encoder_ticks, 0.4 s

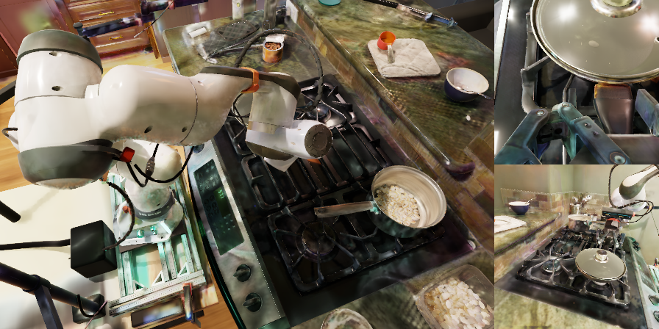R joints 48 -29 -63 -151 23 128 66, 393 59 102, 0 71 -70, 100 -1 0, 64. Camera 122 -515 840, 18 54 -82, 95 -32 0
2599,1713,1336,324,2308,3504,2795,64

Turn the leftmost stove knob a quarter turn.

2560,1601,1518,323,2179,3337,2802,40
